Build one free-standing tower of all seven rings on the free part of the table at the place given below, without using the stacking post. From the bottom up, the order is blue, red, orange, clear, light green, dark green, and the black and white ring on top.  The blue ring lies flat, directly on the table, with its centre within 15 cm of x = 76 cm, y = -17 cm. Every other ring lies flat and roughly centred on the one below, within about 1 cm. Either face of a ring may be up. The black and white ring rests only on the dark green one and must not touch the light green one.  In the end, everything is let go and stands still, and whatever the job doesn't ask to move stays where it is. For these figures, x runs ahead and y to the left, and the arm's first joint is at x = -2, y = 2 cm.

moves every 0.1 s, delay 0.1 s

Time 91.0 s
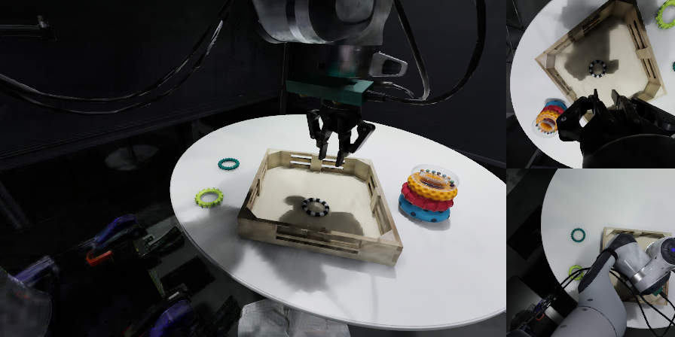C533 R543564358498600499431500573037e456437305

R460498499
R459498500
R458498499
R453499500
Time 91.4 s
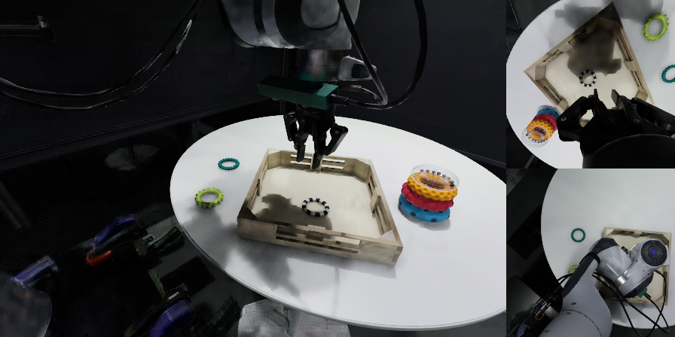C533 R531566359498600498431500573037e451433304

R462498499
R460498500
R459498500
R454499500
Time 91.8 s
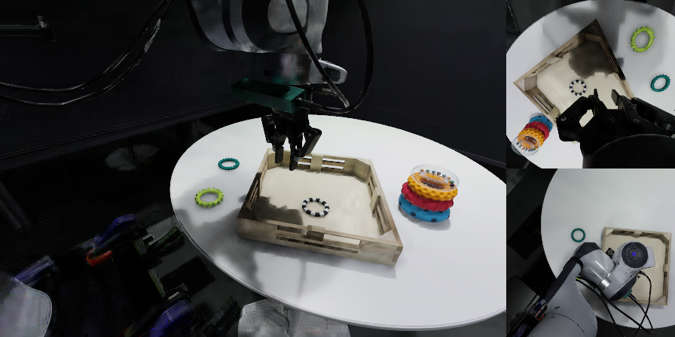C533 R521567360498600498431500573037e446430302

R463498500
R462498500
R460498500
R455499500
